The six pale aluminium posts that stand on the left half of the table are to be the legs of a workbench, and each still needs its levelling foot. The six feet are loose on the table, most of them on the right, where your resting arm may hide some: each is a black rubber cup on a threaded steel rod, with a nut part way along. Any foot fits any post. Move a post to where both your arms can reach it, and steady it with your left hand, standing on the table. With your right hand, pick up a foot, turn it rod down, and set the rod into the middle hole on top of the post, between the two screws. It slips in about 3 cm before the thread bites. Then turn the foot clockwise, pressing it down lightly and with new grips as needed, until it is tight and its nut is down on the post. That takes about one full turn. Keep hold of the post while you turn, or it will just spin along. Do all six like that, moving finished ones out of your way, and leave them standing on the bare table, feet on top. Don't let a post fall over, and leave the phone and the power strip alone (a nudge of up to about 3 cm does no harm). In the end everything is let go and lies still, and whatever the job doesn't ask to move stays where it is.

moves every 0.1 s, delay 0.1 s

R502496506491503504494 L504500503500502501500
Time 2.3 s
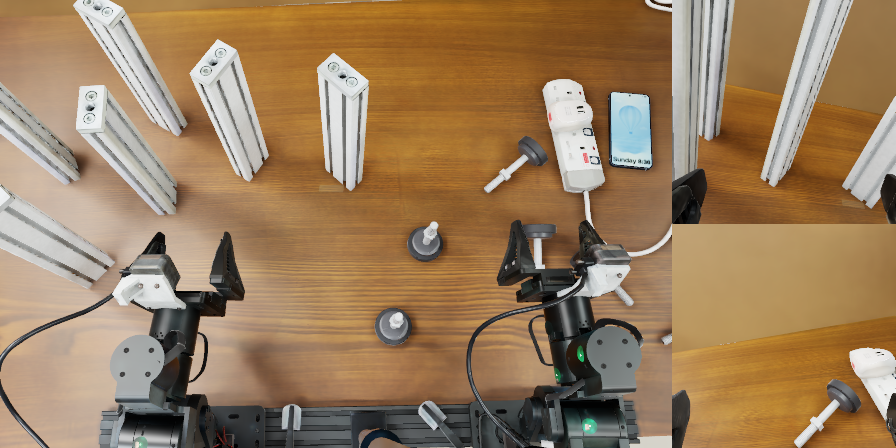C571 R565676313495501600598519505095 L448676310509509599597477494095

R505493512481505509494 L507501505500504501500
R508485517475508512500 L517503513499510503500
R509475521477511514500 L527505519498516505500
R510476525477513515500 L538509523496521507500
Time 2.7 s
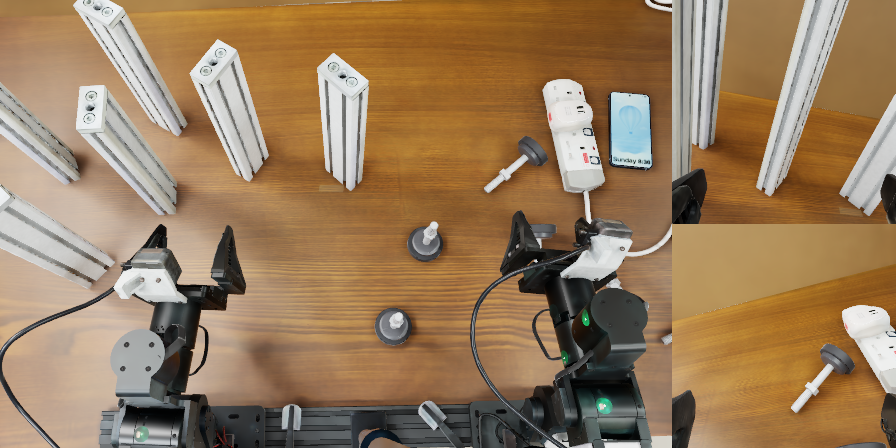C571 R567678317499531595596527492089 L450674314514507599597479488095

R510480529476514515500 L544512524496524509500
R510486535477516513500 L547510525497525509500
R510491539477517512500 L547504525499525509500
R511500542477519510500 L547494527503524509500
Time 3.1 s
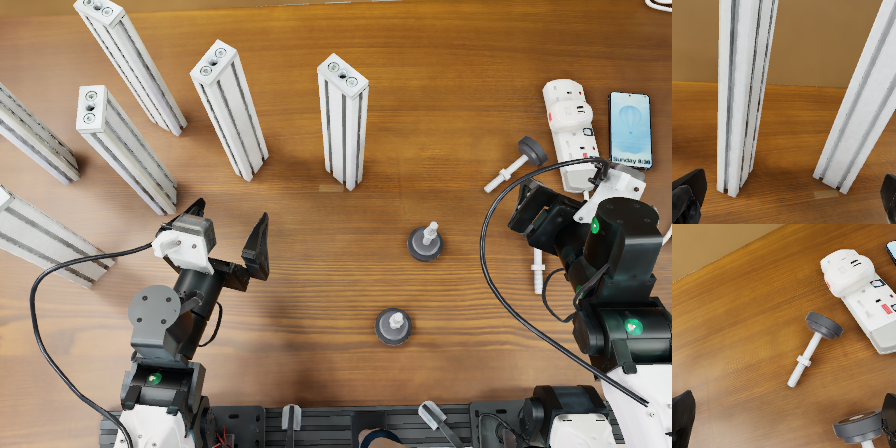C571 R569678326504563577590532469089 L463681322535517592593484467095

R512506545477520508500 L547486529506523508500
R512515546477521506500 L546487529506522508500
R512523547478522504500 L545489529506521508500
R512533544477522502500 L543485528508519506500
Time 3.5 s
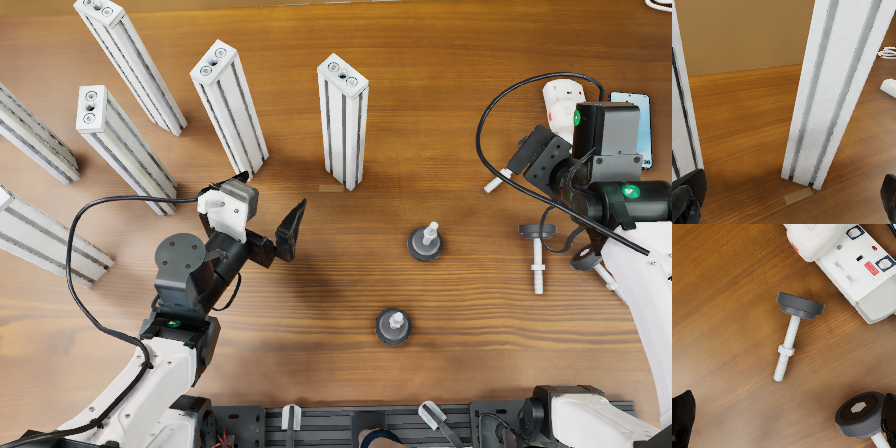C571 R571685337509585553581524447089 L475683330551522583586490450095

R512540543477522500500 L541486527509518506500
R512539539480520498500 L532487520508514504500
R511537536483519497500 L524487515507511503500
R509520525491513497500 L515486509506507501500
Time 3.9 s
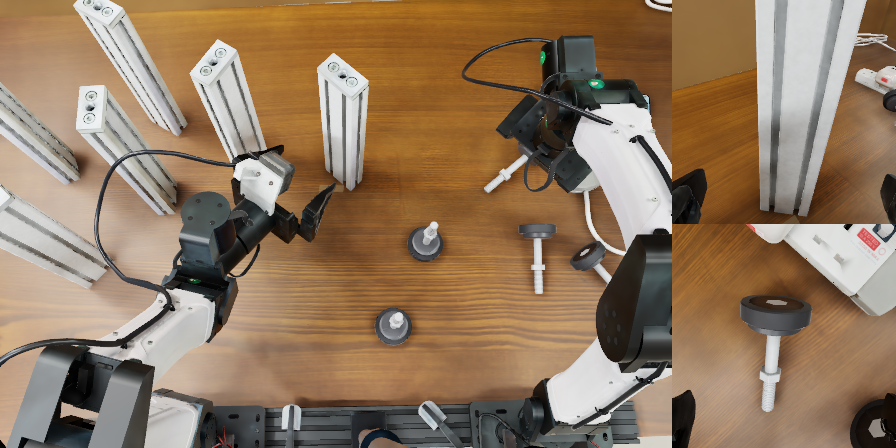C571 R573702349516597516567501426089 L486684338562523575577496437095

R507506517499509497500 L511485507506505500500
R505495510502505498500 L508487505505504500500
R505493509503503498500 L507487505505503500500
R504495507502502498500 L507487505505503500500
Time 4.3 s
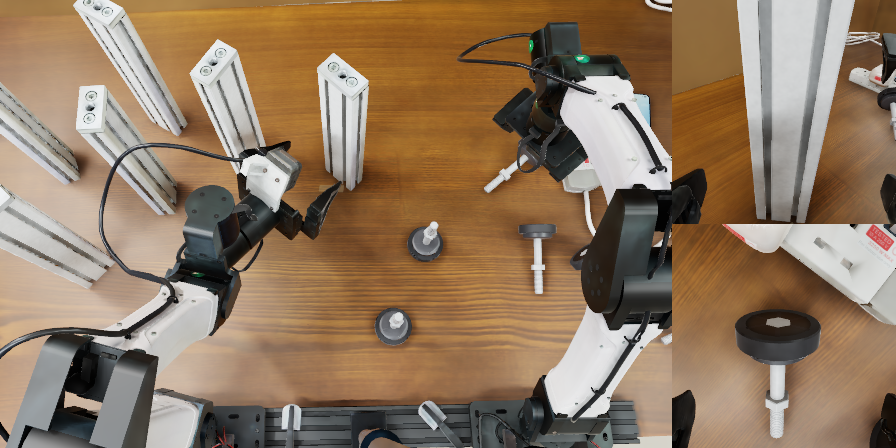C571 R574705352517598513563499422089 L487684338564522574576498435095

R503496506502502498500 L506487506504503499500
R503497505 L505490504503502499500
R503500503 L503494502
R502501501 L501498501
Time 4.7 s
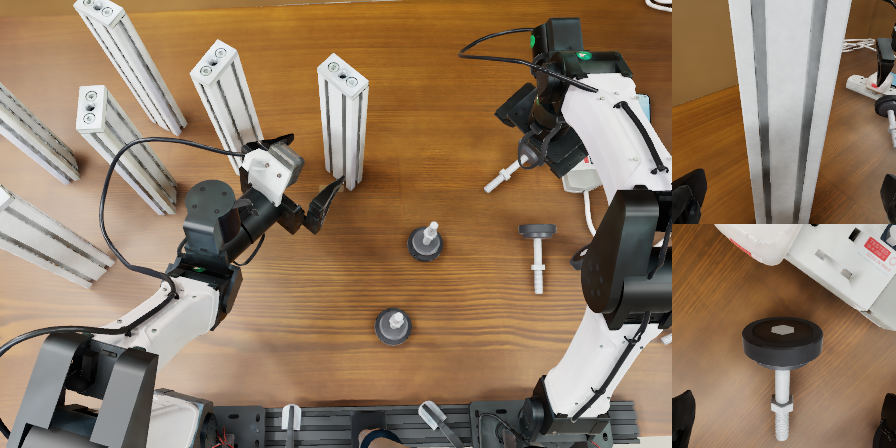C571 R574703353519597515562500421089 L488681339565520573575499433095

L501498501
hold
hold
hold
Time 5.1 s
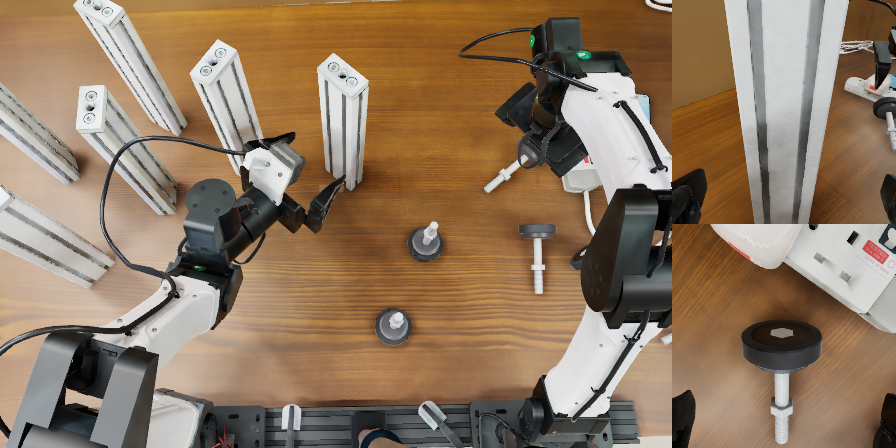C571 R575704353519597514562500421089 L489680339566519573574500433095

hold
R500509502500500500493 L503501507
R501518504500501500493 L507502514
R503528505499501500493 L512502521
R504535502 L514502523
R505537498497501500500 L516501525
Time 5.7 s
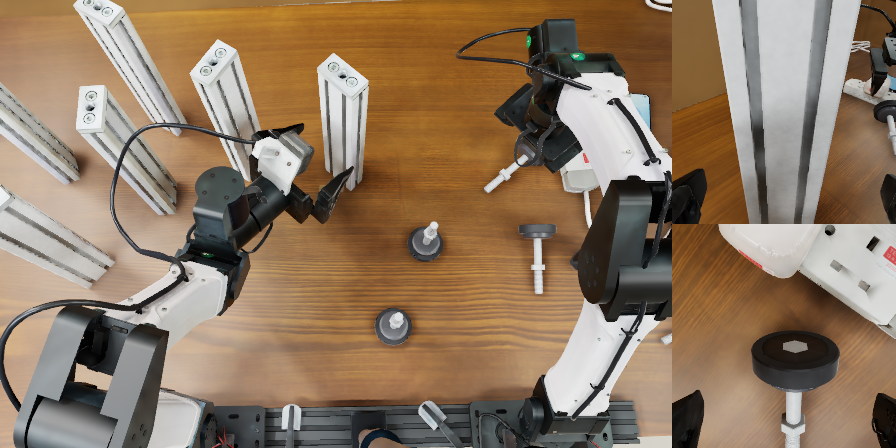C571 R575709357519597517561501421080 L493681345568519571572500431095

R506537494497501500500 L516501525
R507534493497501500500 L515501525
R506532492496501500500 L513501524499497500500
R505524491496500500500 L506502517499497500500
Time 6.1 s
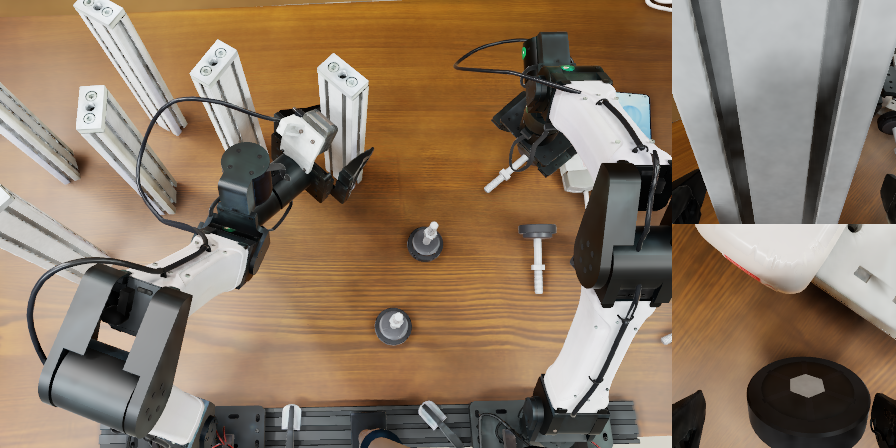C571 R576718359519597516560501420080 L500680352569518570571501430095

R503516490497500500500 L500504509498496500500
R502510491 L497506504497496500500
R501508492 L497505503497497500500
R501507492 L496505503497497500500
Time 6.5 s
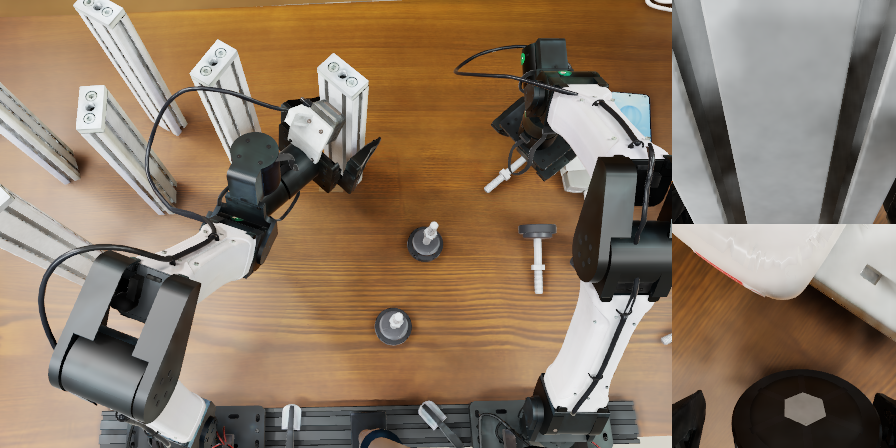C571 R577721358519597515560501420080 L501680354568518571572502430095

R501507491 L496505502498497500500
R501505493 L496504502498497500500
R501502497 L497504501
L498503500
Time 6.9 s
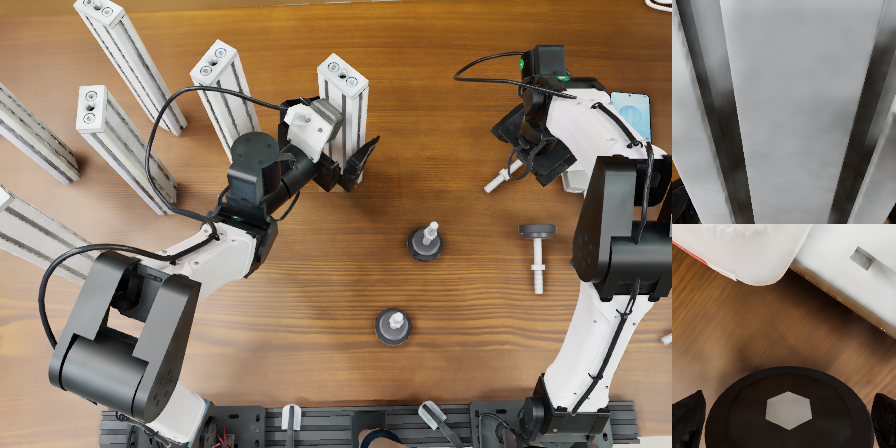C571 R577723356519597513560499420080 L501680354567519572573501432095

L499502500
L500502499
L500502499
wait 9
R500499500500500500465 L500501499500501500460
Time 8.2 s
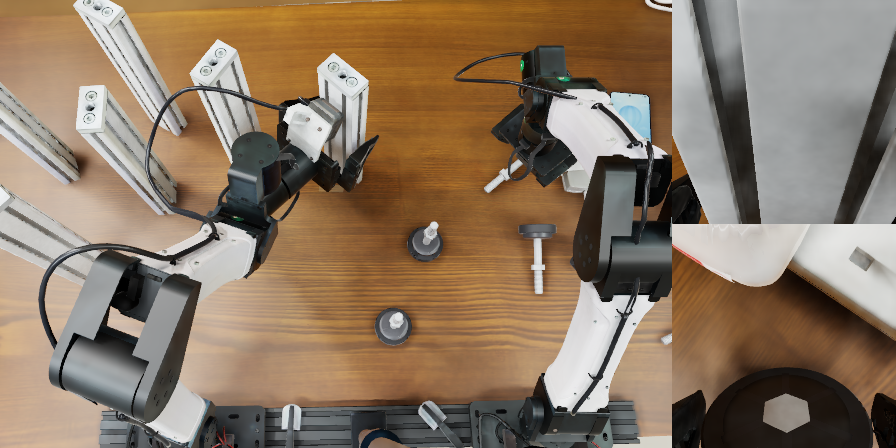C571 R577723356519597513560499420080 L500681355566519573574500433095

R500499500500500500465 L500501499500500500460
R500499500500500500484 L500501499500500500470
R500499500500500500489 L499501500500500500484
R500499500500500500489 L500501500500500500484
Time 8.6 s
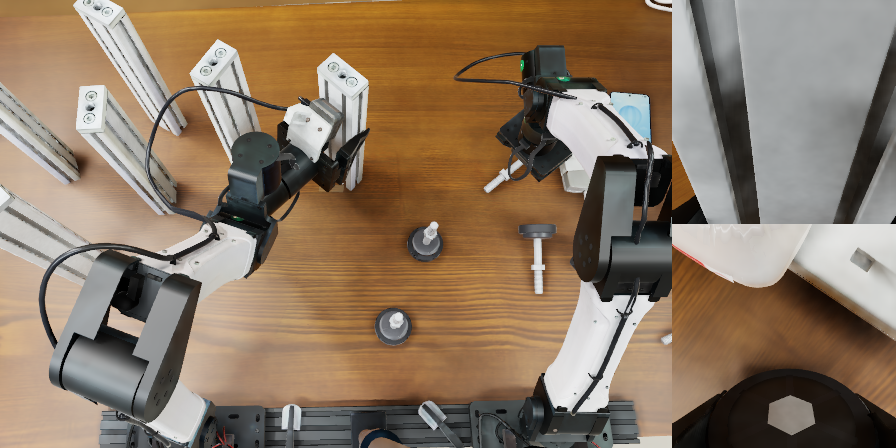C571 R577723356519597513560499420057 L500681355566519572574500433060

R500499500500500500489 L500501500500500500484
R500486500
R500474500
R496449504505496500490
R492424513513492500490
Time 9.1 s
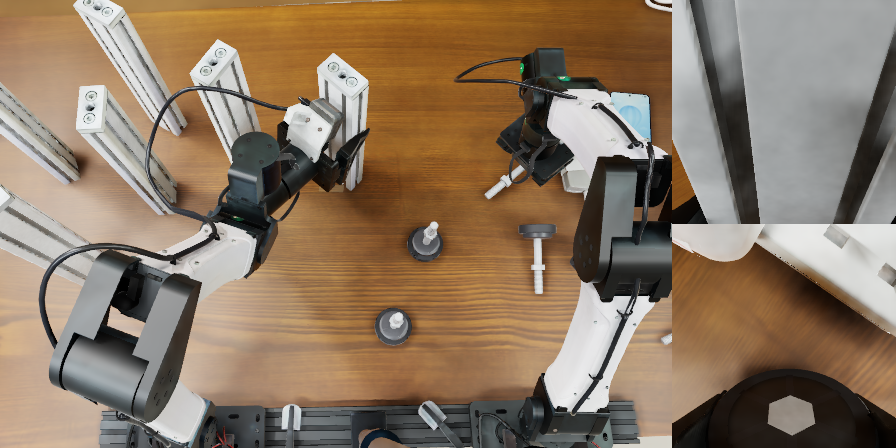C571 R577721352519598507560494420057 L500681355566519572574500433060

R483409520523484501490
R475409519529478502490
R467423512528473503490
R462441501524470503490
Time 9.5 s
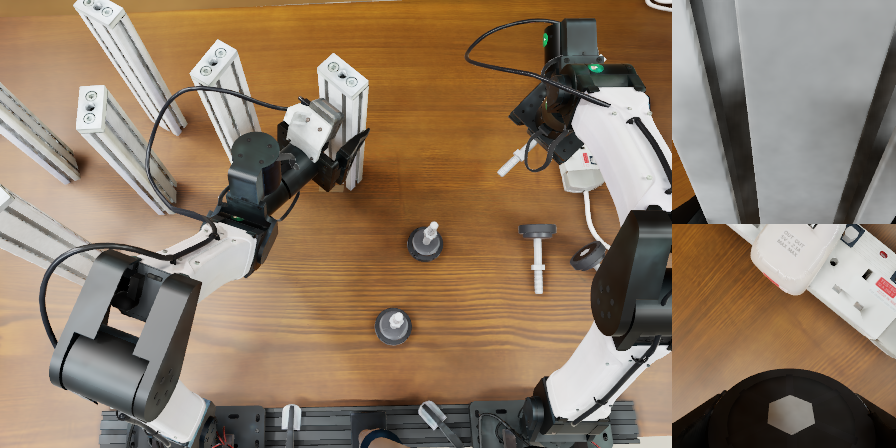C571 R574692357516591538572515433057 L501681355566519572574500433060

R461452499522469502490
R460452498522468502490
R459448498523467502490
R459445498524467502490
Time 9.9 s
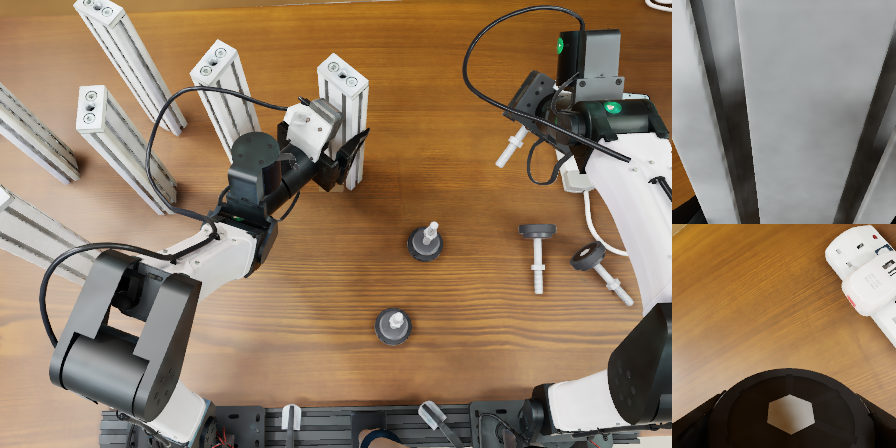C571 R565677357501578563587530462057 L501681355566519572574500433060

R458445498524467501490
R456446497524466501490
R455447496524465502490
R455446495525465502490
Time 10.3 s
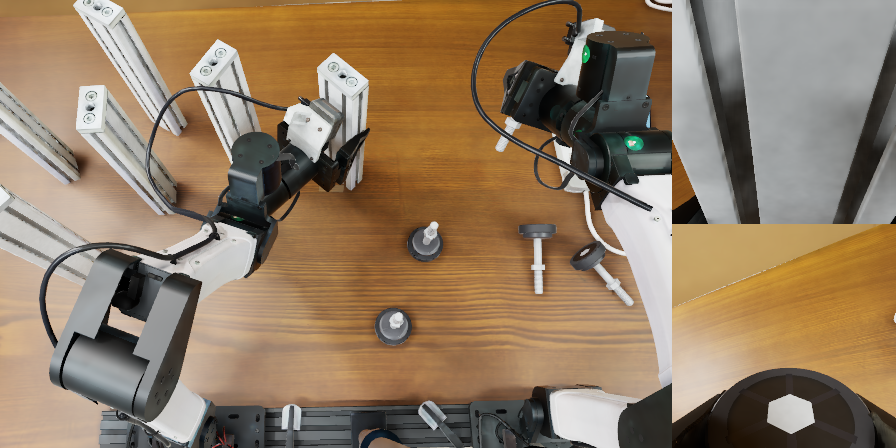C571 R556660358481559579594535497057 L501681355566519572574500433060

R455445494525465502490
R456445493525465502490
R457444492526465502490
R459440491527466502490
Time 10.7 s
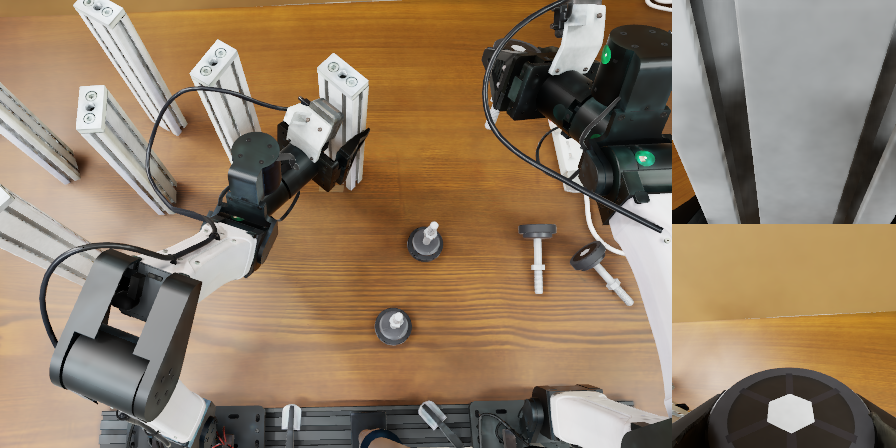C571 R545645359455537581588531535057 L501681355566519572574500433060

R458436490527465502490
R457433489528465502490
R454437491527463503490
R452449490523462503490
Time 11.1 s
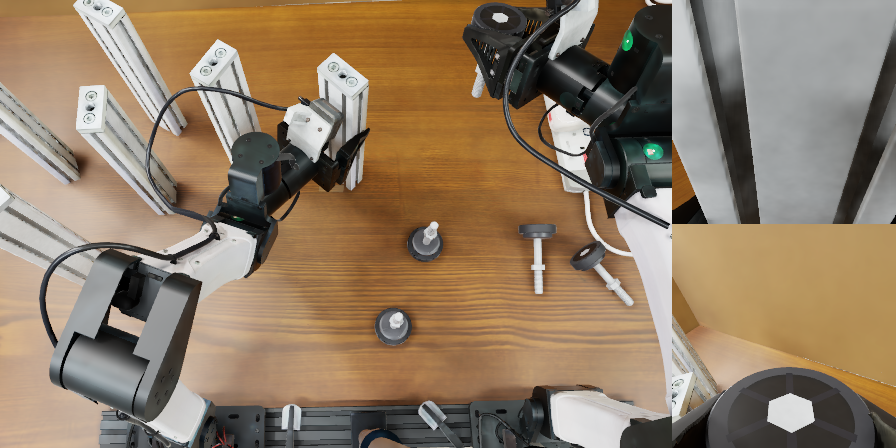C571 R534627358431514571572518567057 L501681355566519572574500433060

R451464489517462503490
R450471486513463502490
R450477484511465502490
R452479484510466502490
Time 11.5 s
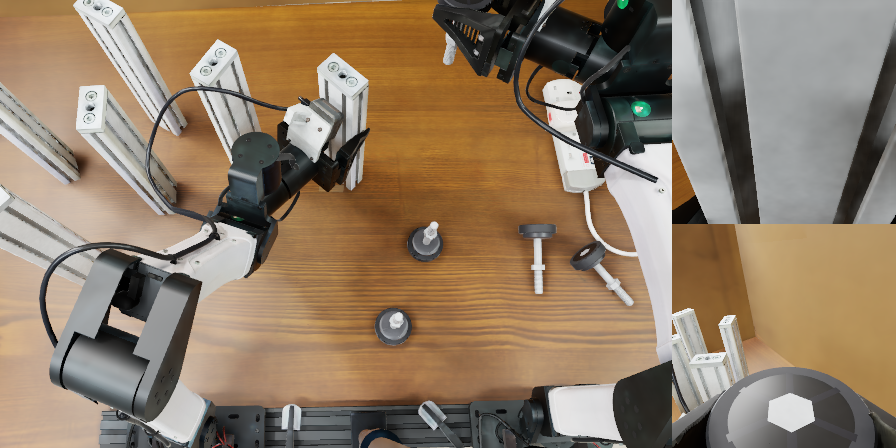C571 R521619358412503547547508588057 L501681355566519572574500433060

R454485485507467502490
R454490485506467502490
R457494485505469501490
R460497485503471501490
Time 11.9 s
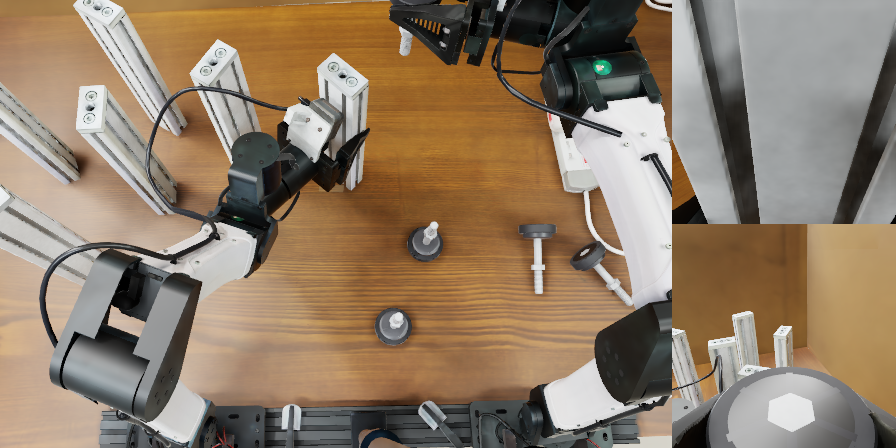C571 R507617357402500519519505598057 L501681355566519572574500433060

R473495487503479501490
R485495489502486501490
R493493492502491501490
R495492494503494501490
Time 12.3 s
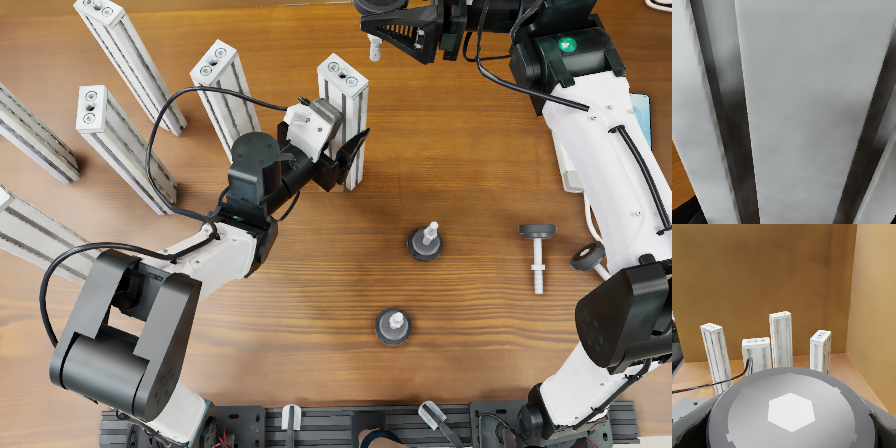C571 R501618355400500505505504600057 L501681355566519572574500433060

R495494496502495501490
R495495497502496501490
R495496497501496500490
R496498498
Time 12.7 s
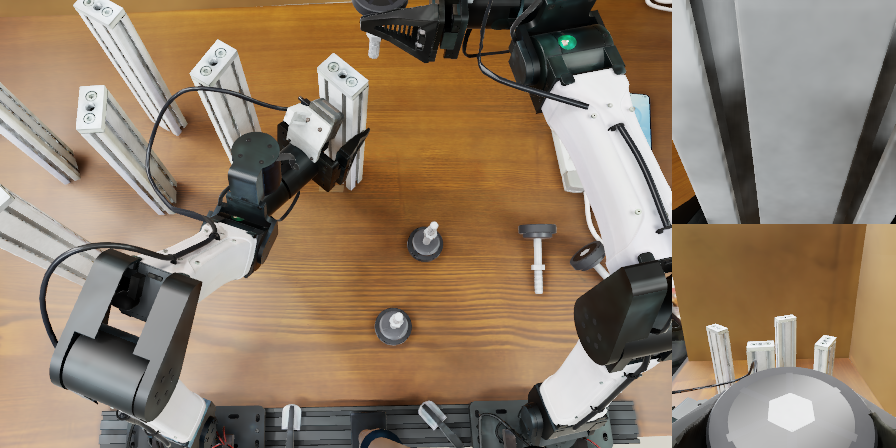C571 R501617354400499503502502600057 L501681355566519572574500433060

R498499499
hold
hold
hold
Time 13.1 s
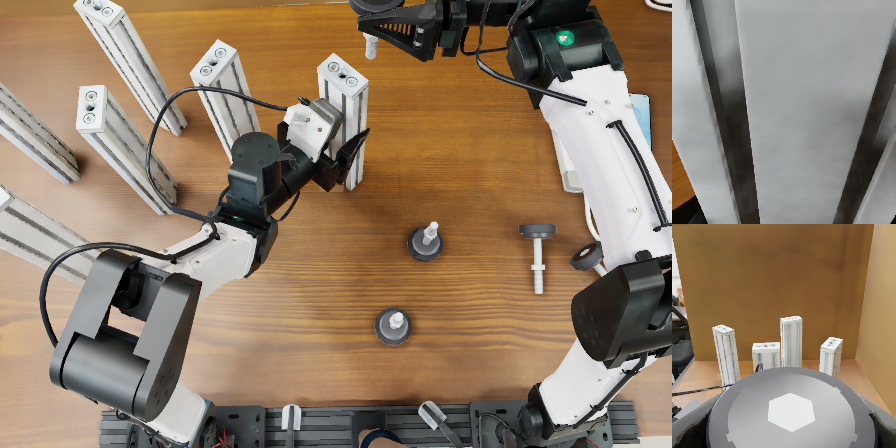C571 R500616354400499500500502600057 L501681355566519572574500433060

R491505499500498500490
R483509498500495500490
R479513497500494500490
R479514497500494500490
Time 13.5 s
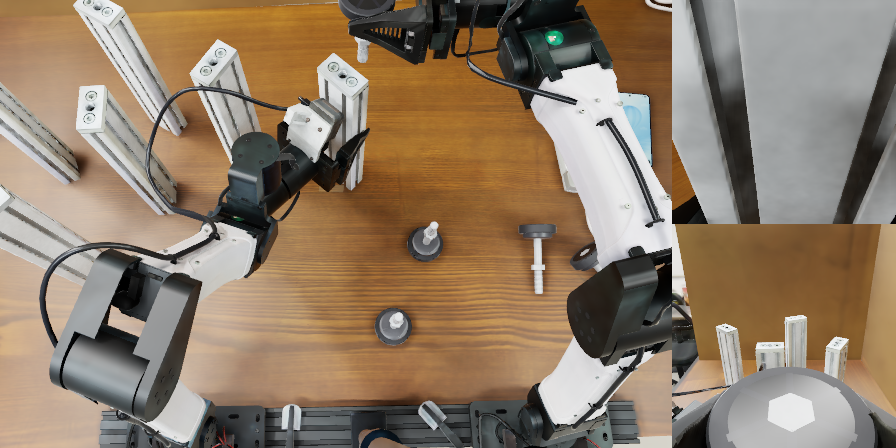C571 R496618353400499497497503600057 L501681355566519572574500433060

R487513498501496500490
R494512499
R499513500
R501516500
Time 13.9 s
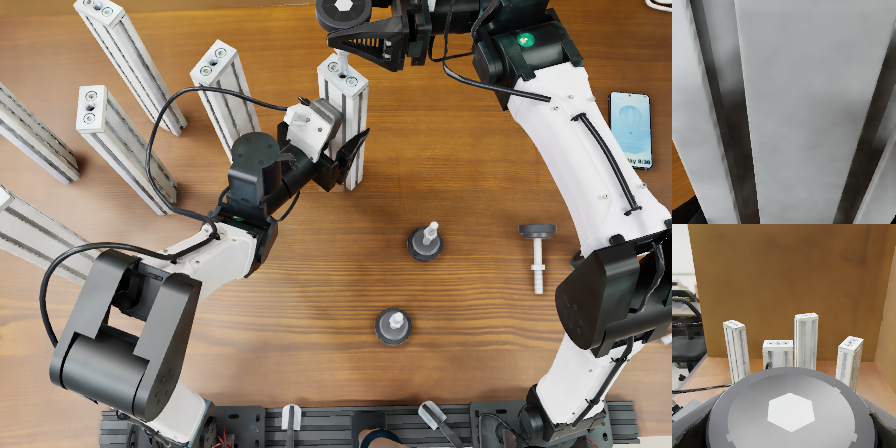C571 R492621352400499492492501600057 L501681355566519572574500433060

R501518500
R501515500
R501511500
R501510500
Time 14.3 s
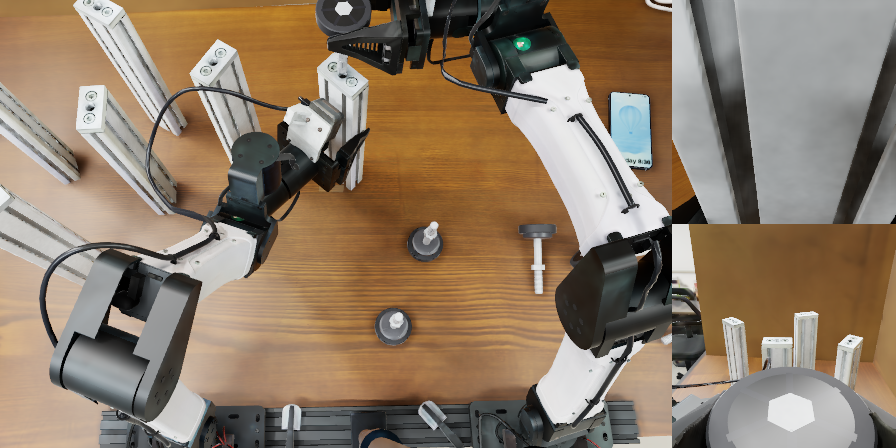C571 R492623353400499492492501600057 L501681355566519572574500433060

R501510500
R501510500
R501507500
R501503499
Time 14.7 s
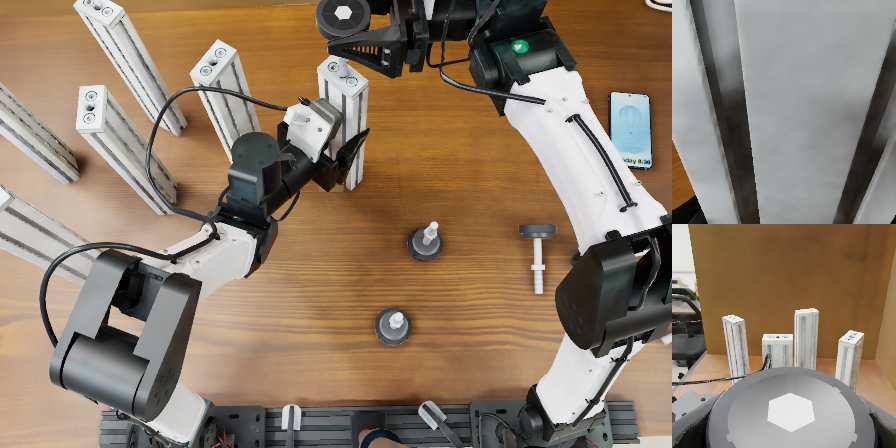C571 R492625353400499492492502600057 L501681355566519572574500433060

hold
hold
R501497499
R501496500
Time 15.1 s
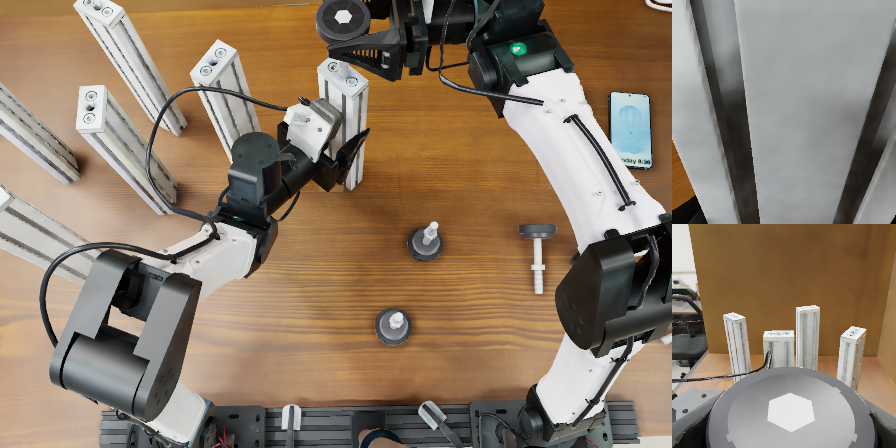C571 R492626352400499492492503600057 L501681355566519572574500433060

R501497500
R501497499
R501497500
R501497499
R501497499
R501497499
R501497499
R500497499
R500497499
R500497499
R500497499
R500497499
R501497499
R501500499
R501503498
R501506499
R500511499
R500512500
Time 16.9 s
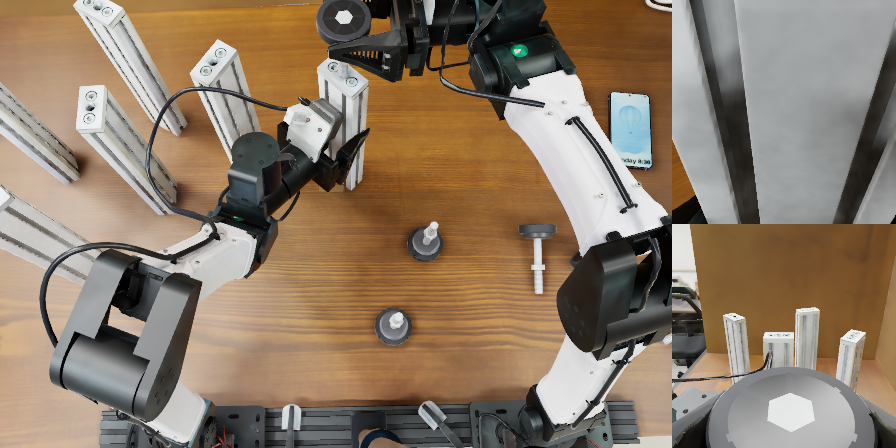C571 R492626352400499492492501600057 L501681355566519572574500433060

R500513501496500499490
R500513501496500499490
R500513500496500499490
R500514500497500499490
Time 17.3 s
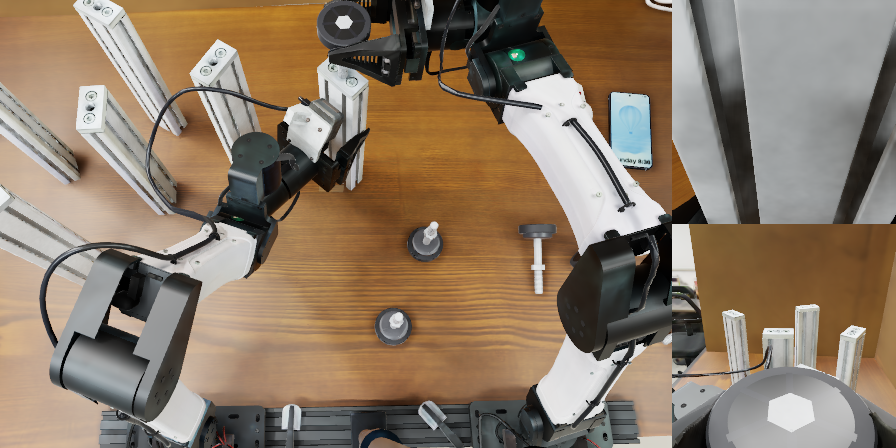C571 R492628352400499492492502600057 L501681355566519572574500432060

R500514500
R500513500
R500514500
R499515500
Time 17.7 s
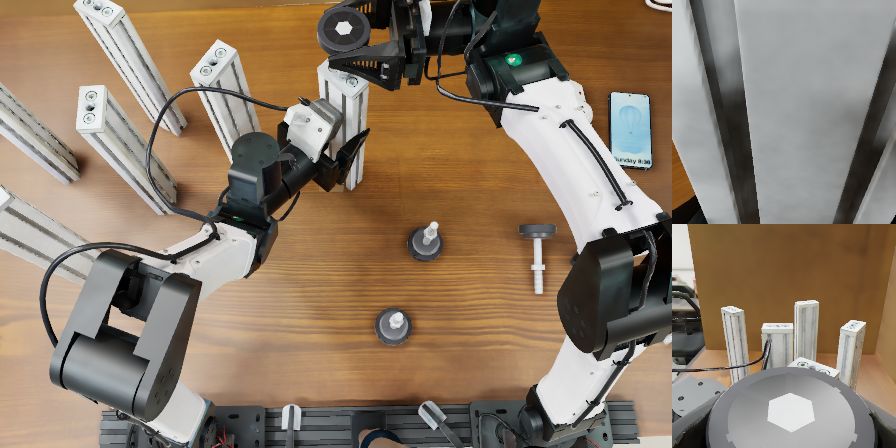C571 R492631352400499492492502600057 L501681355566519572574500432060

R499515500497499500490
R500515500497499500490
R500517501495500499490
R500518501494500499490
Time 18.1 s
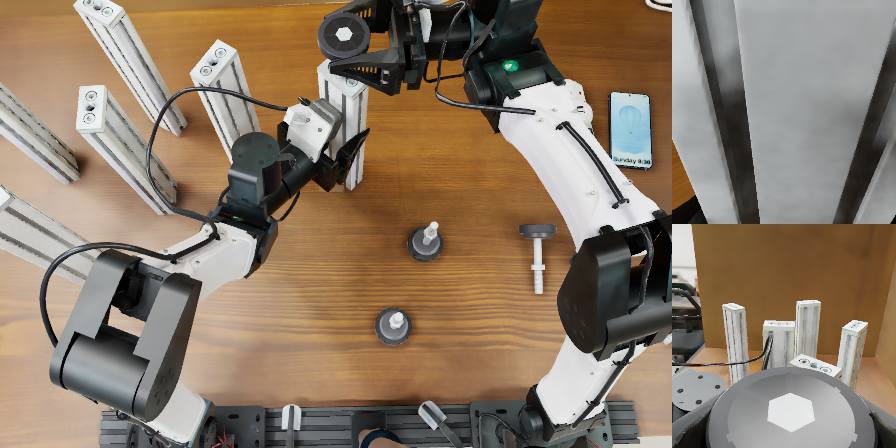C571 R492632352400498492492499600057 L501681355566519573574500433060

R499520501494500499490
R499523502494500498490
R499526502493499498490
R499525502494499498490
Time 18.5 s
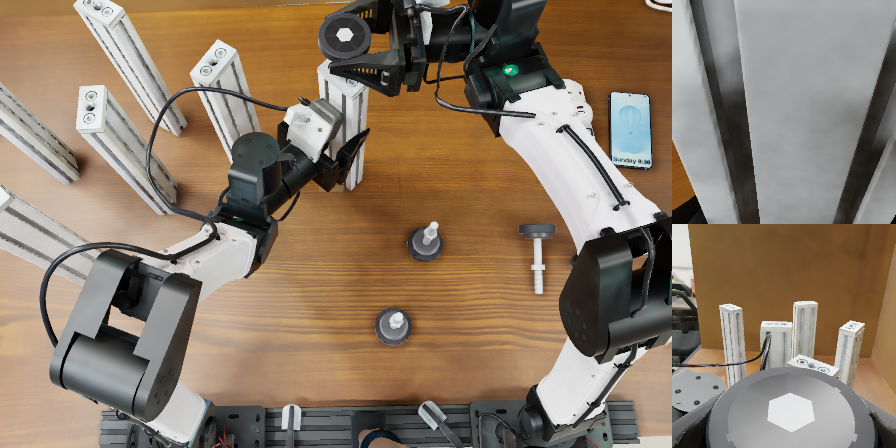C571 R492632351400498493493498600057 L501681355566519572574501432060

R499525502493498498490
R500500500500500500490
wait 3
R500505507497506499490
R499509514494512499490
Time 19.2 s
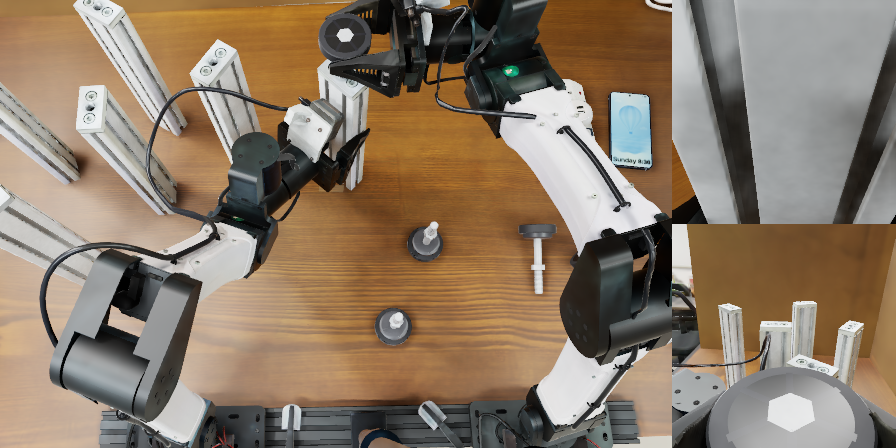C571 R492632352400498494494498600057 L501681355566519572574501432060

R501508516495523499490
R503509519495532499490
R506508520496539500490
R508508521497543500490
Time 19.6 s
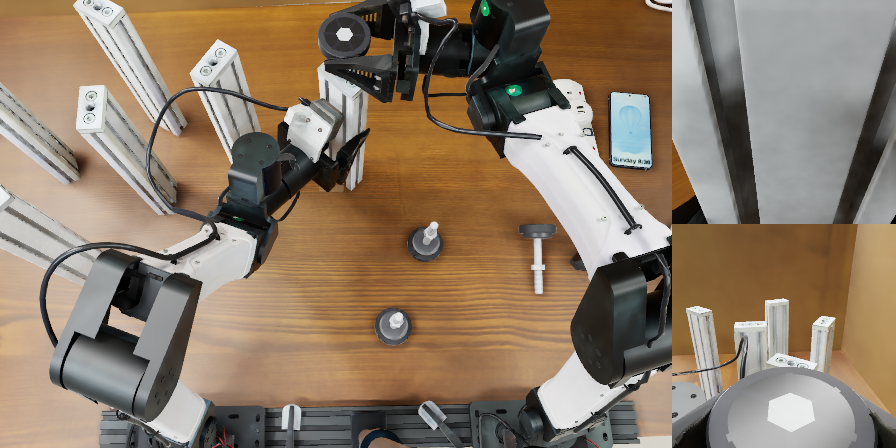C571 R492632353402498518518499598057 L501681355566519572574501432060

R511508521496546500490
R514508521496547500490
R516509520496548501490
R518510519497548501490
